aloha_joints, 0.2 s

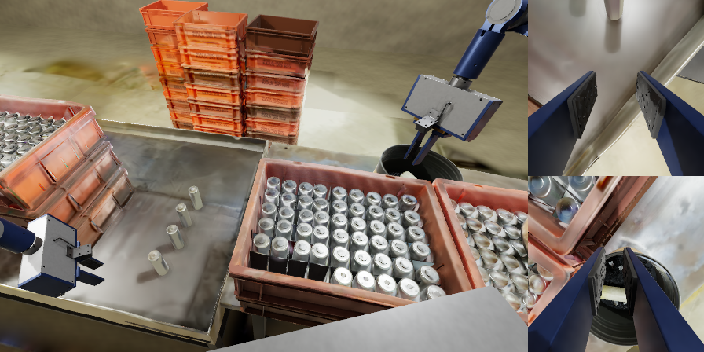R joints 14 45 -8 -52 109 103 -96, 499 -463 320, -12 20 -97, 96 28 -7, 16. L joints -107 -64 116 -115 -42 105 35, 466 347 97, 7 -22 -97, -96 -27 -1, 37. Torso joints 548. Base. Head -12 46. Camera 118 -12 721, 69 -14 -71, -20 -98 1
[-1.872, -1.123, 2.028, -2.003, -0.733, 1.825, 0.605, 0.43, 0.240, 0.792, -0.138, -0.911, 1.905, 1.796, -1.678, 0.18, 0.548, 0.000, 0.000, 0.000, -0.201, 0.798]

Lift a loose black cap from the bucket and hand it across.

[-1.872, -1.123, 2.028, -2.003, -0.733, 1.825, 0.605, 0.42, 0.210, 0.836, -0.193, -0.757, 1.867, 1.786, -1.735, 0.17, 0.548, 0.000, 0.000, 0.000, -0.200, 0.797]
